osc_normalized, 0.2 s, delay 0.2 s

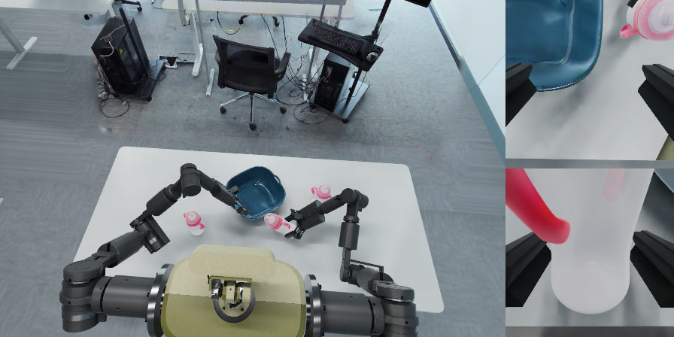R 372 -169 77, -14 61 -78, 99 9 -11, 63. L 415 32 185, 2 -52 -85, -76 -56 32, 78. Camera -80 -42 1289, 53 3 -85, 7 -100 1

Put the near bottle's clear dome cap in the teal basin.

[0.000, 0.000, 0.000, 0.000, 0.000, 0.000, 0.42, -0.065, -0.137, 0.038, -0.063, -0.034, -0.077, -1.00]
